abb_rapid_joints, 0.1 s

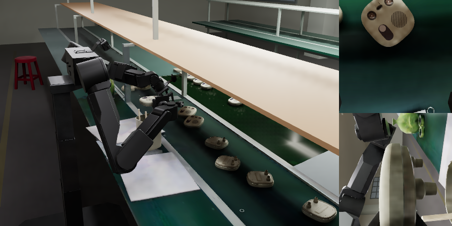R joints -12 29 9 -119 -123 -33 73, 302 -95 258, -10 99 -5, 0 -5 -100, 24. L joints 59 -35 -78 113 55 68 -64, 479 146 173, 57 -5 -82, -9 -100 0, 99. Camera -245 -1646 804, 35 87 -34, 93 -37 0
T_ROB_R: MoveAbsJ [-11.8,29.0,8.7,-118.8,-122.9,-32.9,73.4], vmax, fine, tool0;
T_ROB_R: g_MoveTo 24.3;
T_ROB_L: MoveAbsJ [58.9,-35.1,-77.8,112.6,55.4,68.4,-64.4], vmax, fine, tool0;
T_ROB_L: g_MoveTo 98.9;

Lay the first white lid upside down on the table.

T_ROB_R: MoveAbsJ [-12.9,29.7,5.2,-120.0,-117.9,-31.0,72.5], vmax, fine, tool0;
T_ROB_R: g_MoveTo 0.0;
T_ROB_L: g_MoveTo 99.8;
